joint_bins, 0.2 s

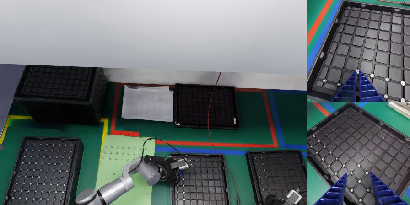R joints 24 -34 -25 -121 -20 61 -52, 263 -567 107, 53 -47 -71, -67 -74 0, 47. L joints -47 16 -51 -72 59 44 122, 393 -136 39, 18 -69 -70, -97 -24 -1, 7. Camera 66 33 1302, 50 -1 -87, 3 -100 2

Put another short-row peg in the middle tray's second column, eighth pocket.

128 128 128 128 128 128 128 116 128 127 126 131 129 126 129 9
